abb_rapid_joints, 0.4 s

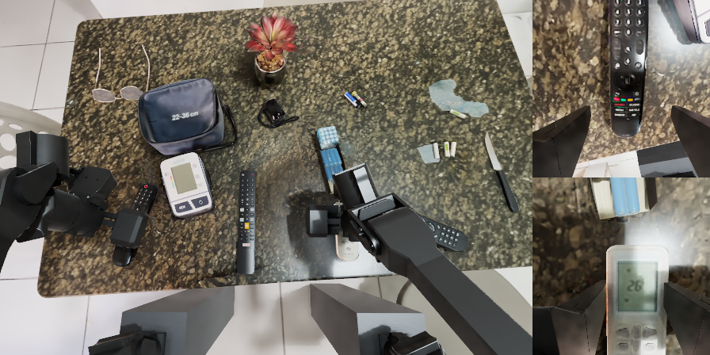R joints 22 86 45 -36 5 21, 267 -162 27, 24 0 -97, 0 -100 0, 38. L joints 14 86 66 -70 0 26, 242 308 103, -2 0 -100, -22 -98 1, 65. Camera 178 -3 655, 28 2 -96, 0 -100 -2
T_ROB_R: MoveAbsJ [21.5,86.4,45.5,-36.1,5.2,20.8], vmax, fine, tool0;
T_ROB_R: g_MoveTo 37.8;
T_ROB_L: MoveAbsJ [13.5,86.2,65.6,-70.2,0.0,25.8], vmax, fine, tool0;
T_ROB_L: g_MoveTo 64.8;

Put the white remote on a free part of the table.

T_ROB_R: MoveAbsJ [21.5,86.7,45.1,-35.5,5.2,20.8], vmax, fine, tool0;
T_ROB_R: g_MoveTo 27.4;
T_ROB_L: g_MoveTo 65.7;
